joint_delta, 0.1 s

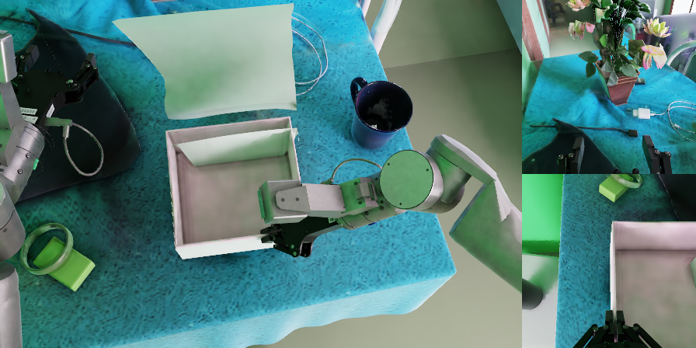R joints 56 53 -71 -104 26 25 55, 370 -53 107, -3 64 -77, 99 11 5, 3. L joints -11 10 1 -116 -10 52 -4, 576 228 251, 95 -14 -26, -15 -99 1, 70. Camera 149 3 852, 39 -6 -92, -2 -100 5

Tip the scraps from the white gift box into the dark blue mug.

R480489497511510489491497
